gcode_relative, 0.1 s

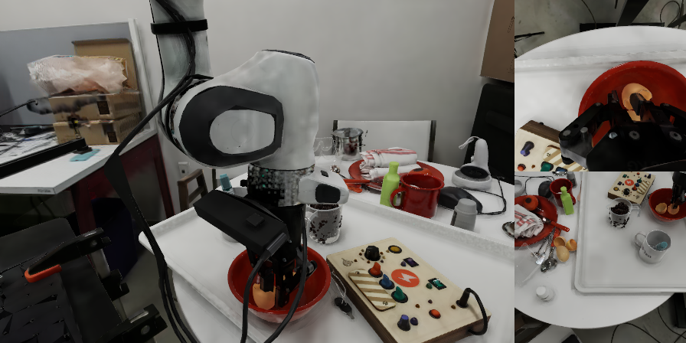R 386 -110 44, -14 -1 -99, -1 100 0, 22. Camera 155 -369 396, 59 71 -39, 75 -66 -7

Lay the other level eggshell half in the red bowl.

G91 G1 X-1.2 Y0.5 Z18.8 A0.0 B0.0 C0.0 S20.9
